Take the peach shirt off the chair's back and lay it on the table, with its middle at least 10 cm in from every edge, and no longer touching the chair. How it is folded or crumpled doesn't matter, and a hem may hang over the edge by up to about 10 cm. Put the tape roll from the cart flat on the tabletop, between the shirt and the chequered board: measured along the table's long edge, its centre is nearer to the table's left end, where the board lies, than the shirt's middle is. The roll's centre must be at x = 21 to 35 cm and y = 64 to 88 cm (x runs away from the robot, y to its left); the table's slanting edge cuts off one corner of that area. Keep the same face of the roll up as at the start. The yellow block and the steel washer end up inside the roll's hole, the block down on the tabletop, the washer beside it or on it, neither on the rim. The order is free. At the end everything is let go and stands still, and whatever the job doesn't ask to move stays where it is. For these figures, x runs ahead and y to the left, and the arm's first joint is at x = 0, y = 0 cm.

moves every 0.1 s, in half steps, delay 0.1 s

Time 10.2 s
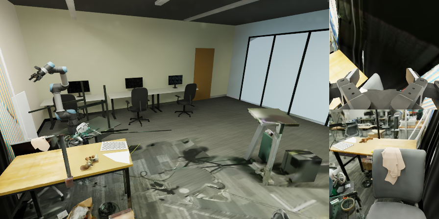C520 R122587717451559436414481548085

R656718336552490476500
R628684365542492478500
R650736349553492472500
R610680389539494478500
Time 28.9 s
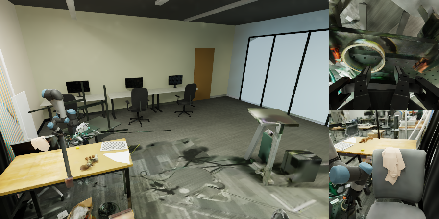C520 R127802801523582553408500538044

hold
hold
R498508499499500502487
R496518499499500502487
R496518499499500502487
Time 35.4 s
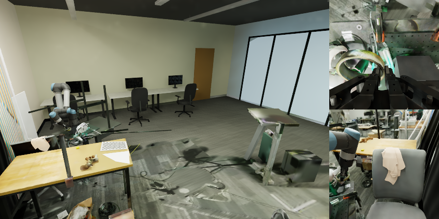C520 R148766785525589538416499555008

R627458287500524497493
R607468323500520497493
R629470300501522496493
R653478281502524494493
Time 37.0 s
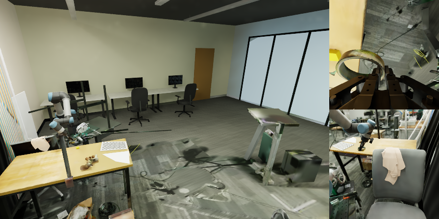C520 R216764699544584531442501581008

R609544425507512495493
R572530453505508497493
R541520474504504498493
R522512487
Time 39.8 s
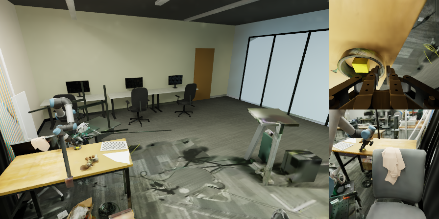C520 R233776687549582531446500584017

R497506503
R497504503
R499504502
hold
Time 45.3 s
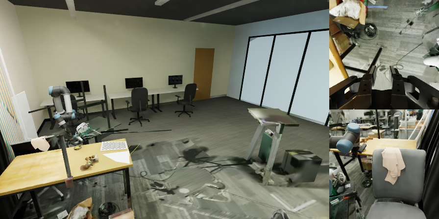C520 R191764732547588492466527590025

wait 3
R499518507
R491562526505500507500
R478622557511500512500
R457682597517500520500
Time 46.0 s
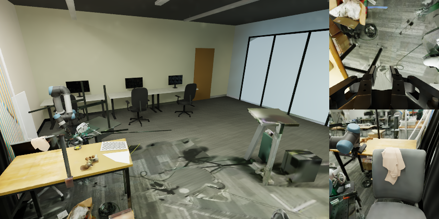C520 R190766733547588492466526590025

R434722638522500527500
R441682621517498523500
R424682648519498527500
R409666662519498527500
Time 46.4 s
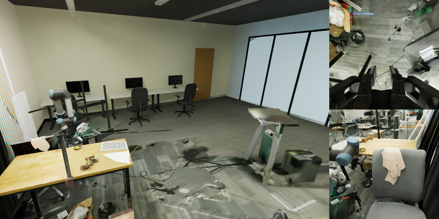C520 R184788746539592498465517592025

R397650673519498530500
R397624667518498528500
R413588636515498523500
R439554593510498516500
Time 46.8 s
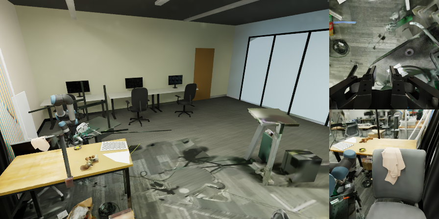C520 R173807764528596505463506593025

R463530558507498511500
R481516531505500507500
R491508516
R497506510
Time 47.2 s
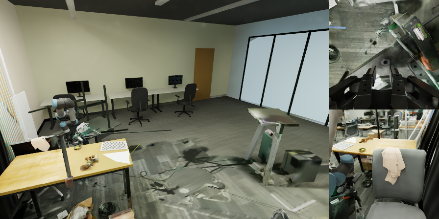C520 R167811773523597508463501593025

R498504506
R499502504
hold
hold
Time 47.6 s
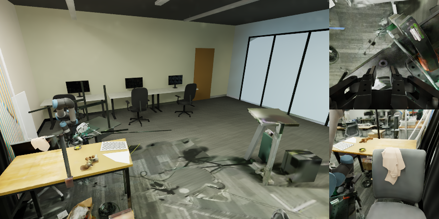C520 R167812774522597509463500593025

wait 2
R501502498
R501504498
R500506497
R500508497
R500508497
R500508497
R501508496
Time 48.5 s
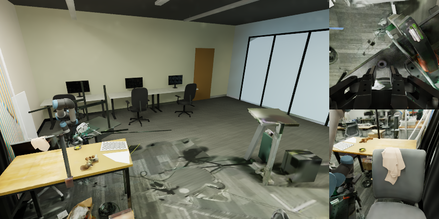C520 R167813774522597510463499593025

R501506496
R501504496
R501504496
R501502496
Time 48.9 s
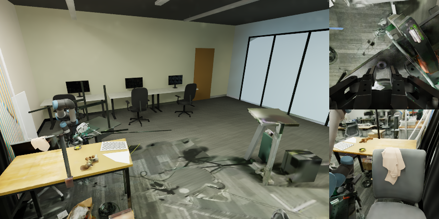C520 R166813774522597510462499593025

R501502496
R501500496
R501500496
hold
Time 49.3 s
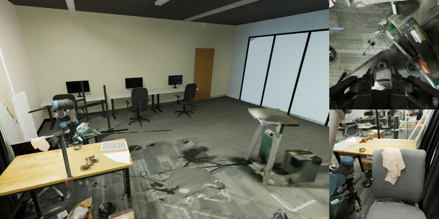C520 R167814774522597509463500593025

hold
hold
hold
hold
R499500502
R500502500
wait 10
R500502500
hold
hold
hold
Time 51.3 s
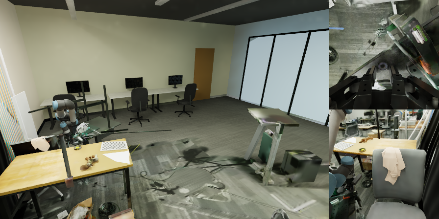C520 R167814774522597509463500593025

hold
hold
R500500500
R498498499
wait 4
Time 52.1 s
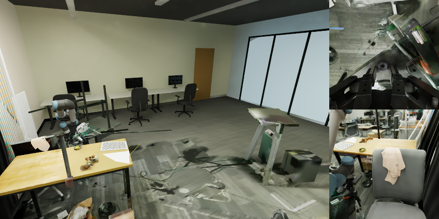C520 R167814774522597509463500593025

hold
hold
hold
hold
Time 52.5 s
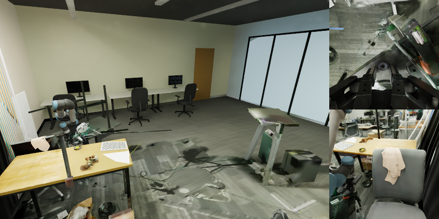C520 R166814773522597509463500593025

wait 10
R502502501
hold
hold
hold
hold
hold
hold
R500500500500498500489
R500500500500498500489
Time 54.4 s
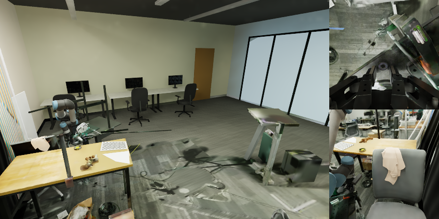C520 R167814774522597509463500593025

R500500500500500500489
hold
R500500500500500500495
hold
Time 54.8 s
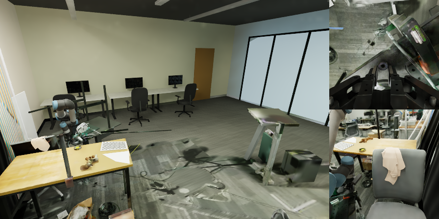C520 R166814774522597510462499593018

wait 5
R498488499
R497476497
R495464496
R493456496
R493462496
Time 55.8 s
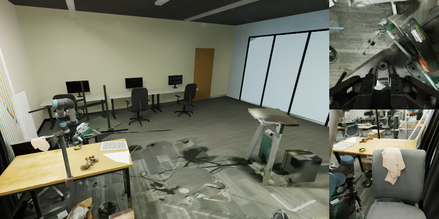C520 R167812774522597510462499593018

R493472499
R493482499
R494490500
R494494500
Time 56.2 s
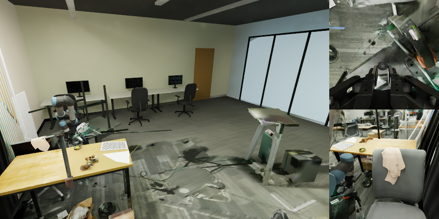C520 R166809773522597510462499592018

R496496502
R496496502
R497498503
hold
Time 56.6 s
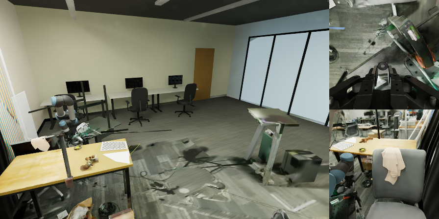C520 R166808773522597510462499593018

hold
hold
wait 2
R509500489498500496490
R533498465498498493490
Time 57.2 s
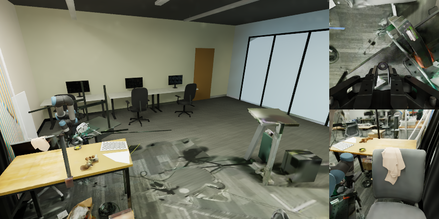C520 R166808773522597510462500593018

R568490427496496486490
R610472378494494476490
R646444333492494469490
R675404295490492462490
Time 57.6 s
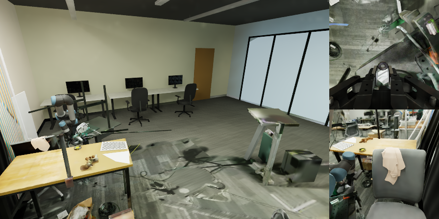C520 R172807766527596509461502592018

R643412330490492468490
R649376317489492467490
R650340312487490466490
R616364352489492472490
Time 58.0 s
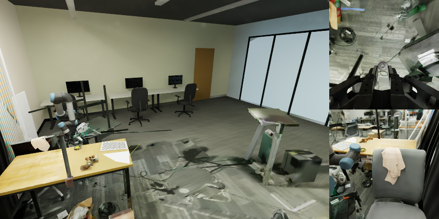C520 R191797745540592506459511591018

R619334349488492471490
R608318358489492472490
R596316372488492474490
R577338398491492479490
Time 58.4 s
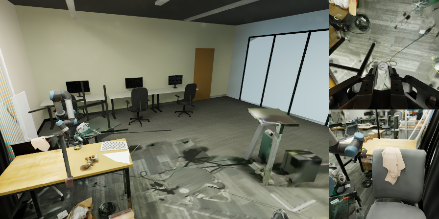C520 R205779727550586504458520589018

R553382429493494484490
R531424458495496490490
R517456477497498495490
R509476487
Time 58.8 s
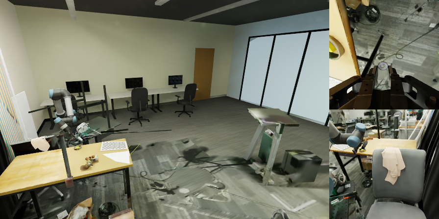C520 R213764717556583503458526587018

R505486491
R502490494
R501492496
R500496497
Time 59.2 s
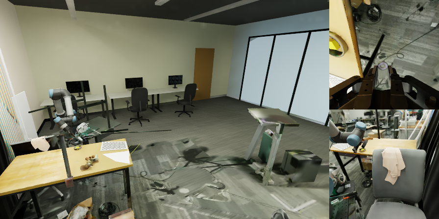C520 R213762716557582503458526587018

hold
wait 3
R505502494
R517506477504498501490
R533512452509496502490
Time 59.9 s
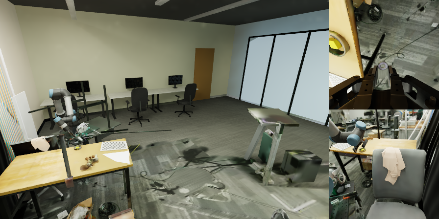C520 R213761715557582502458527586018

R553520422515494505490
R570526397520492507490
R582532376523490510490
R592536365526488509490
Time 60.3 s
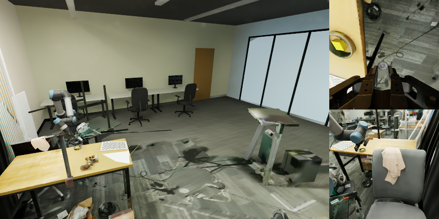C520 R219762707556583507455522587018

R593538364529488509490
R590538369529488509490
R583538381528490508490
R571534398526490506490
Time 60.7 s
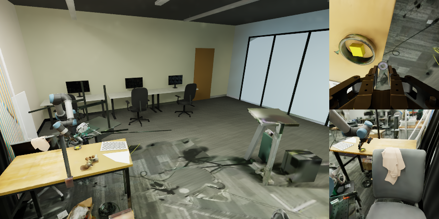C520 R230766691552583519451511586018

R559530419522492505490
R542526441517494504490
R527520465512496502490
R514516480507498501490
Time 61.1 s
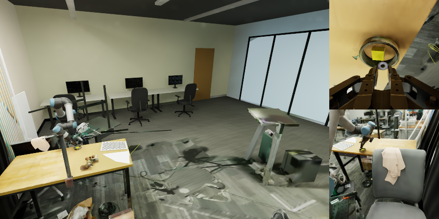C520 R238768680549582528447502585018

R506512492
R503512497
R500510500
R500510500
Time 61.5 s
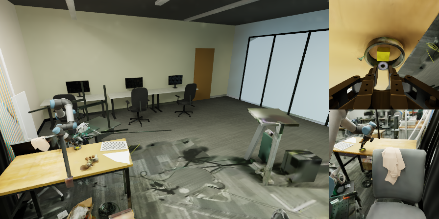C520 R239769678549582530447501585018

R499506502
R499504502
hold
hold
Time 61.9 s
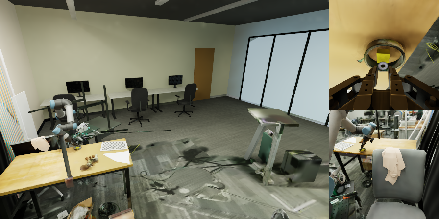C520 R239770678549582531447500585018

hold
R500504500
R500510500
R500514500
R499516502
R499516502
R500512503502500501514
R500508503502500501510
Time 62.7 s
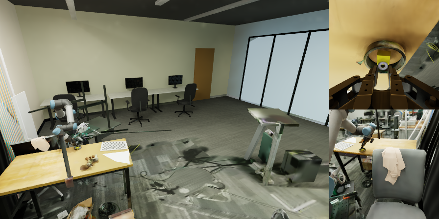C520 R239772678549582530447500585018

R499498502502500501510
R499488502500500500510
R500476500499500502540
R500462500499500502536
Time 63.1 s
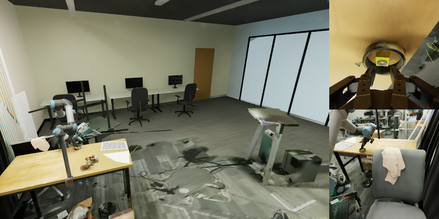C520 R239772678549582531447500585029

R501464498499500502537
R503470500500500500537
R504476498498500499524
R504482498498500499509
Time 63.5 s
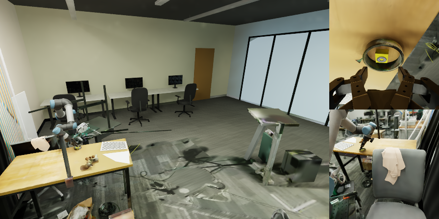C520 R238770679548582531447499585061

R504484498
R504486498
R504488498
R503492500
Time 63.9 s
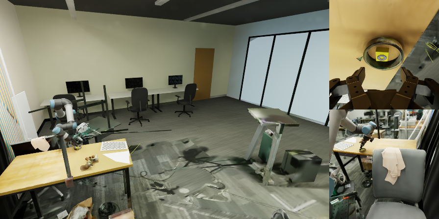C520 R239768678549582531447500585065

R503494500
hold
hold
hold
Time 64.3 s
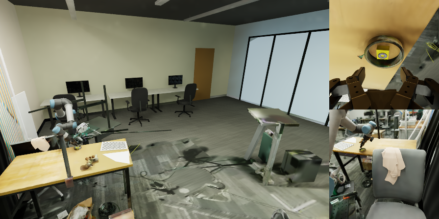C520 R239767678549582530447500585065

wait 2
R475496492497500503500
R411480474488502511500
R315456452478504523500
R201426437466506537500
R232436447471506533500
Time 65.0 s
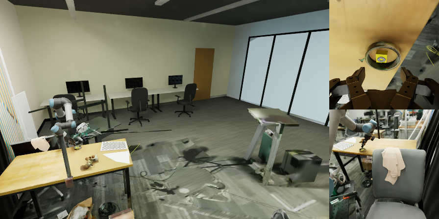C520 R230765675546585526447502585065

R290450465479504524500
R236436477477506533500
R295452488484504525500
R201426499479506540500
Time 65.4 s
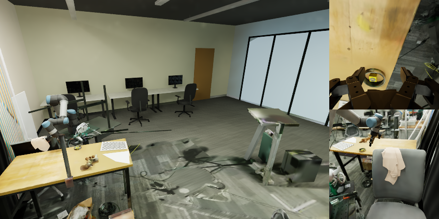C520 R201757670535592515449506586065

R258442506483506533500
R190422527482506543500
R260440529487504534500
R219428549486506541500
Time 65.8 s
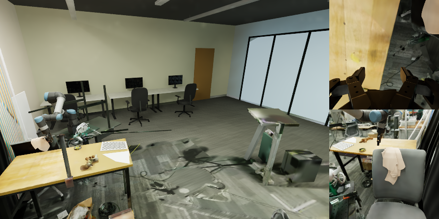C520 R170748669522597506450506586065

R289446543491504532500
R279442556493504533500
R314450554495504527500
R360466544497502521500
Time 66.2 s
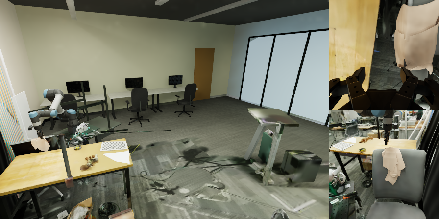C520 R142740674508600501451503587065

R406478533500502513500
R445492521501502508500
R470498514
R484502510
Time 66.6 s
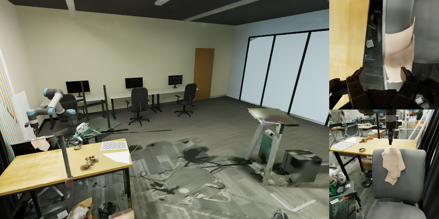C520 R129736677501600499451501587065

R488504508
R492504506
R493504505
R497504503
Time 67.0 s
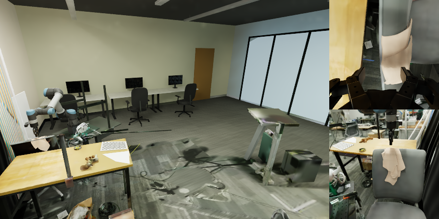C520 R128737678500600500451500587065

hold
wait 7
R501512498
R500524500
R500536503
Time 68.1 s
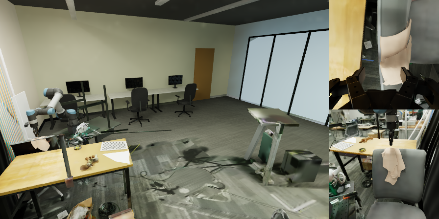C520 R127737678500600500452500588065

R499546504
R499550504
R499546504
R499544504
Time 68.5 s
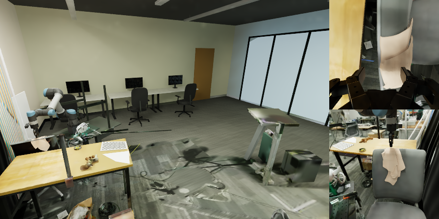C520 R127741679500600499452501588065

R499544504
R499540504
R499528502503500500491
R499516502503500500491
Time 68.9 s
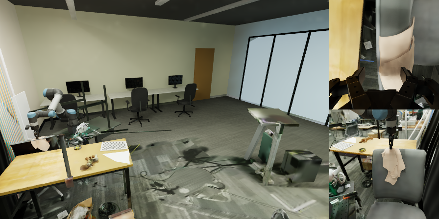C520 R127745679500600499452501587065

R500506500503500500482
R500500500500500500482
R501496498500500500480
R500494497500500500482
